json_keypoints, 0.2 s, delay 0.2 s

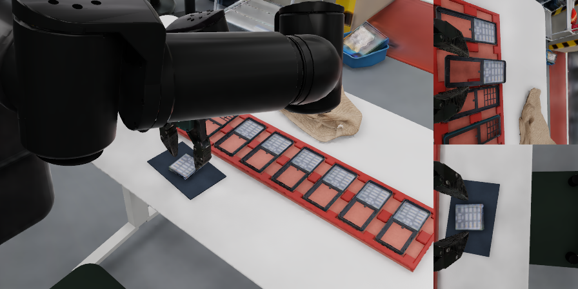R 347 -1 25, 0 -1 -100, -4 100 -1, 59. L 465 282 42, 70 -2 -72, -4 -100 0, 54. Camera -182 -559 763, 55 49 -67, 67 -75 0
{"right": {"points": [346.8, -0.1, 145.4, 348.9, -40.5, 25.6, 346.0, 38.6, 25.1]}, "left": {"points": [381.5, 285.4, 128.2, 463.5, 245.7, 41.9, 466.4, 319.2, 42.2]}}

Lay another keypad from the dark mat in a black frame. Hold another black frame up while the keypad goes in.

{"right": {"points": [345.1, 0.5, 139.1, 347.5, -39.8, 19.1, 345.2, 40.4, 19.0]}, "left": {"points": [375.8, 295.6, 113.7, 461.2, 266.0, 29.2, 460.9, 325.8, 29.1]}}
